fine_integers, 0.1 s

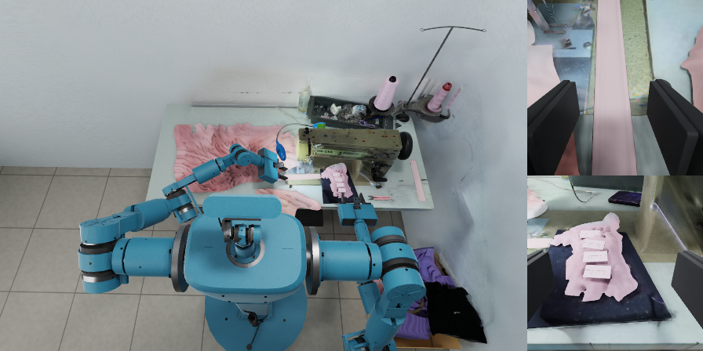R 373 -419 95, 92 -1 -40, 0 -100 1, 72. L 506 -129 47, 3 -71 -70, -100 -3 -1, 42. Camera -191 -48 1340, 47 1 -88, 2 -100 0
37322,-41927,9474,26182,67,17177,7200,50636,-12931,4739,17902,-17357,7525,4158

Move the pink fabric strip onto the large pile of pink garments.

37313,-41939,9453,26191,58,17148,7200,50751,-12909,3778,18067,-17233,7606,4064
